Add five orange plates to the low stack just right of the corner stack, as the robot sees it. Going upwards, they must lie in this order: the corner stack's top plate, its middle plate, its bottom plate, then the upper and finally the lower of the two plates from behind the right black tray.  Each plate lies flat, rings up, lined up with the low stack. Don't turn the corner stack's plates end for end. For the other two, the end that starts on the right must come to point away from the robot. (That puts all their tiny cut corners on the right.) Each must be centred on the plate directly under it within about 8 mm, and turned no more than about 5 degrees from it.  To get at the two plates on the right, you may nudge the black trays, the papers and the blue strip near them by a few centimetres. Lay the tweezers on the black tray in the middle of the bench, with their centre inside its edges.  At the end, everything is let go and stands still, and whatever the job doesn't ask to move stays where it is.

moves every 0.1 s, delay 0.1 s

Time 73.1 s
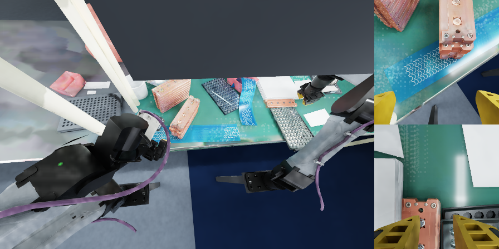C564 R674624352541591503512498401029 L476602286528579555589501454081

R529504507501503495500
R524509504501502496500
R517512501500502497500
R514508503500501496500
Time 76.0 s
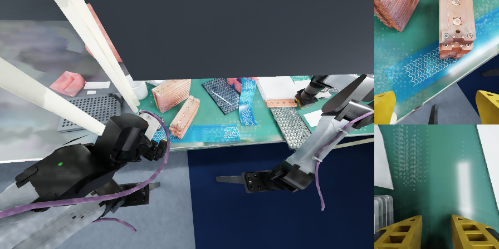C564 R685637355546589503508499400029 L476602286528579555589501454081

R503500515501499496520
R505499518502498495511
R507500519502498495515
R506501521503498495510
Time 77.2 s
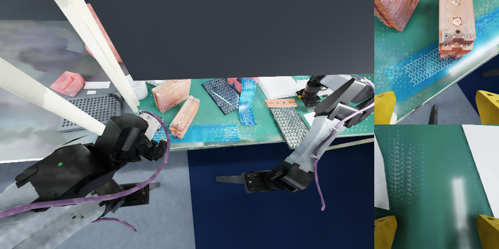C564 R694637357558582497505493400079 L476602286528579555589501454081

R491496521507496501500
R490486518507496502500
R487473514506496503494
R484459511506496503494
R473454508506496507495
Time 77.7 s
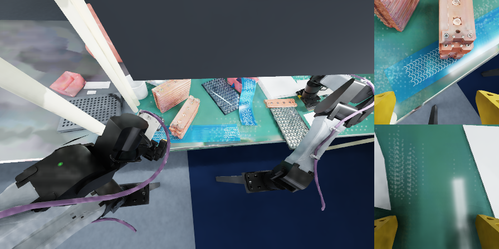C564 R694637358558582497505493400076 L476602286528579555589501454081

R464449505506497510500
R455448504506497512500
R452452503507498513500
R458461502506499511500
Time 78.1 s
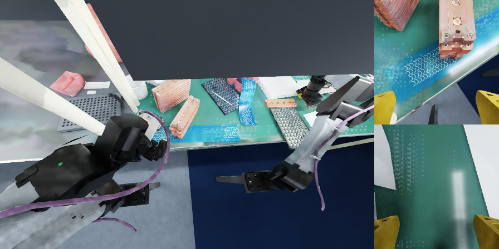C564 R688632357551586498508494401073 L476602286528579555589501454081

R461472500504500511500
R465478499504500510500
R467480499504500509500
R469477500504500508500
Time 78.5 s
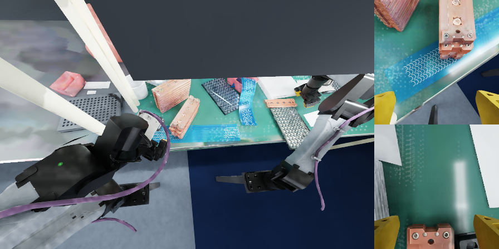C564 R681630357545589499508495400073 L476602286528579555589501454081

R474472504506500506500
R476470505506500505500
R477471504506500505500
R477473503506500505500
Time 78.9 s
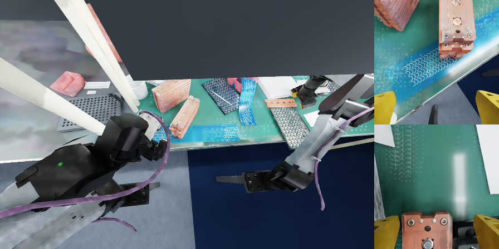C564 R676632356540591498508494401073 L476602286528579555589501454081

R476474503505500505500
R478473504505500504500
R481472506506500503500
R483471505506500503500
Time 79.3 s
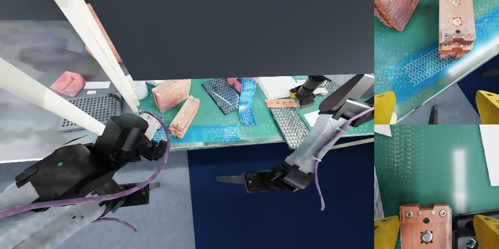C564 R674632355538592497508494401073 L476602286528579555589501454081

R485471504506500502500
R486470504506500502500
R487470505506500502500
R489472506506500501500
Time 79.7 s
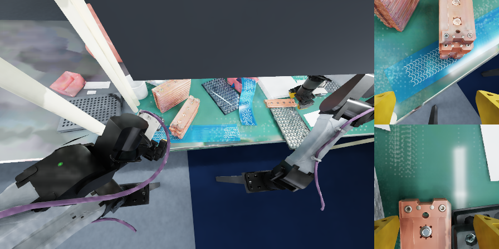C564 R672632355537593497508494401073 L476602286528579555589501454081

R492480504504500501500
R496490502
hold
R501502499
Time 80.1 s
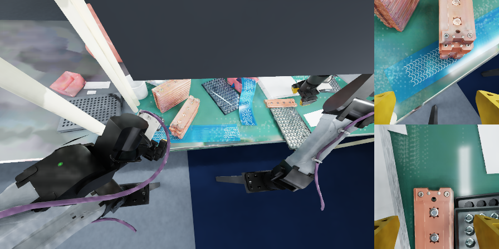C564 R669625356536593502508499400073 L476602286528579555589501454081

R502501501
R502501501
R503501501
R503501501
R502501501
R502501501
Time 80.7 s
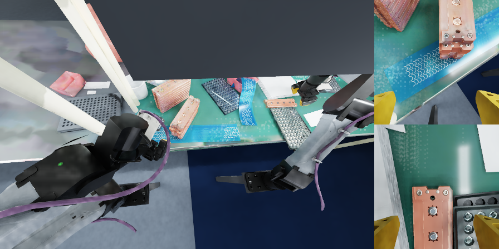C564 R669625356536593502508499400073 L476602286528579555589501454081

R502502501
R502502501
R501503500
R501504499
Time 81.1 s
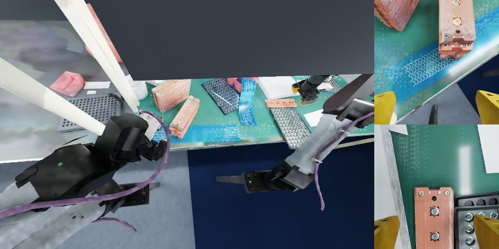C564 R669624357536593503508500400073 L476602286528579555589501454081

R501504499
R508508501
R515512502
R517517503
R519524499
R514528496497500501500
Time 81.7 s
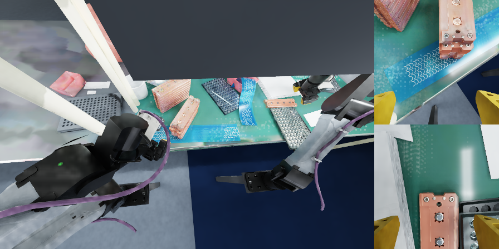C564 R672625358537593504508501400073 L476602286528579555589501454081

R510527498
R506521502
R504520502
R503522500
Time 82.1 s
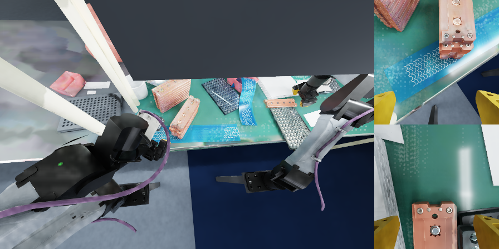C564 R674628357536593502507500400073 L476602286528579555589501454081

R502526498
R500528497497499501500
R500529496497499502500
R500528496497499501500
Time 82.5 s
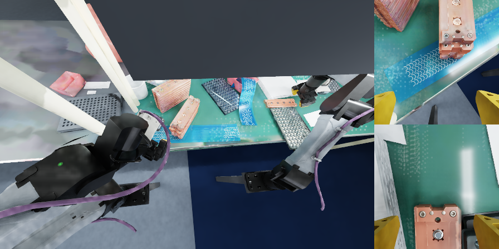C564 R675630358537593503507501400073 L476602286528579555589501454081

R500526496498499501500
R500523496498499501500
R501519497
R501516498
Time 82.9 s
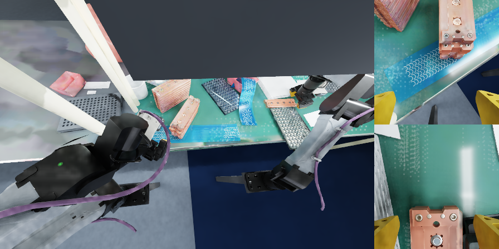C564 R674633358537593503507501400073 L476602286528579555589501454081

R501516497
R500516497497499501500
R500515496497499502500
R500512496
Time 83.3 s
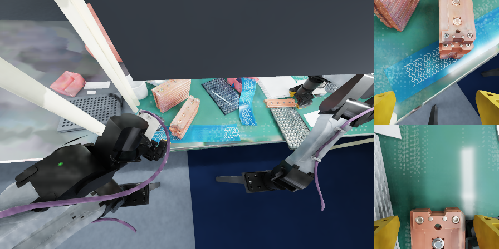C564 R675634358537593504508501400073 L476602286528579555589501454081

R500510496
R500510496
R499509496
R499509495
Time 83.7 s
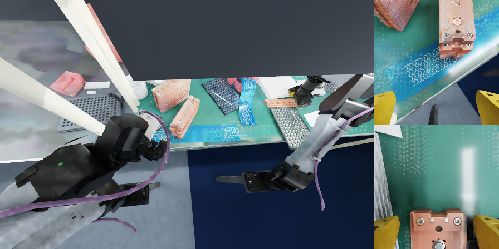C564 R675635358537593504508501400073 L476602286528579555589501454081

R499508495
R499508495
R499508495
R499507495
R499507495
R499507495
R499507495
R499507495
R499507495
R499507495
R499507495498500501495
R499507496498500501495
R499507495
R499507495
